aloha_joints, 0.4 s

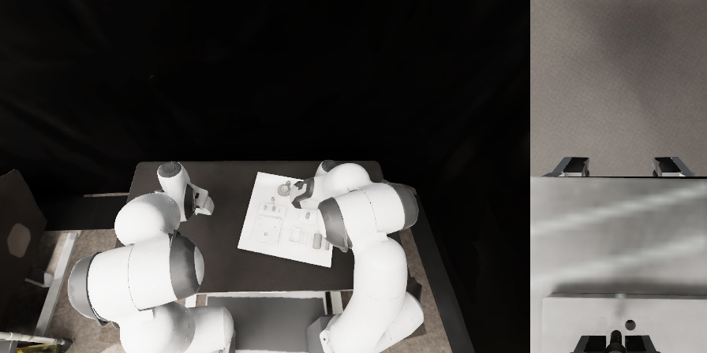R joints 22 25 -15 -135 20 159 48, 505 -206 61, 2 1 -100, -23 -97 -1, 11. L joints 4 -4 4 -151 0 147 67, 423 311 181, 0 0 -100, -24 -97 0, 39. Camera -81 49 1200, 54 -2 -84, -3 -100 1
[0.077, -0.066, 0.070, -2.634, 0.008, 2.568, 1.169, 0.50, 0.390, 0.441, -0.259, -2.356, 0.348, 2.781, 0.846, 0.15]

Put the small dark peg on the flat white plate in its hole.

[0.077, -0.066, 0.070, -2.634, 0.008, 2.568, 1.169, 0.51, 0.552, 0.350, -0.299, -2.438, 0.282, 2.764, 1.035, 0.00]
